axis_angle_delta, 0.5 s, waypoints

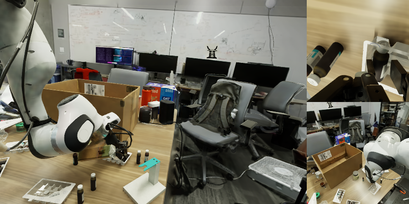R 577 -88 26, 44 -38 -81, 6 92 -40, 22. Camera 27 -302 449, 95 17 -27, 20 -97 9

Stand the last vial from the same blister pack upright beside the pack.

position: 0.1 0.2 -0.9; gripper: 2.3
